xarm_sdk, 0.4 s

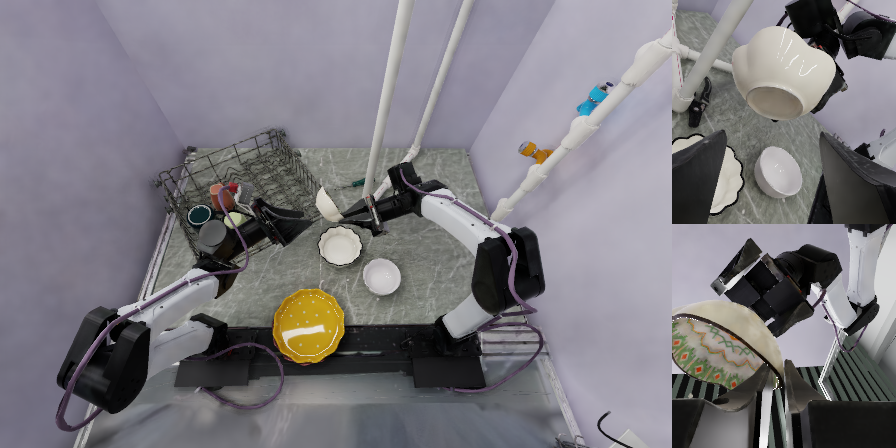R 253 -29 256, -19 94 -30, -95 -25 -19, 8. L 256 75 259, 54 -83 16, -72 -35 61, 70. Camera -123 6 855, 52 -2 -86, -1 -100 2
right.set_servo_cartesian([253.2, -28.8, 256.1, -147.5, 69.4, -44.4])
right.set_gripper_position(76)
left.set_servo_cartesian([255.7, 75.4, 258.5, 75.2, -51.1, 44.6])
left.set_gripper_position(671)

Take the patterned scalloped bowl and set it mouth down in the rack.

right.set_servo_cartesian([250.7, -27.6, 283.4, -132.7, 71.6, -28.3])
right.set_gripper_position(0)
left.set_servo_cartesian([246.5, 77.5, 275.8, 66.2, -52.1, 51.2])
left.set_gripper_position(663)
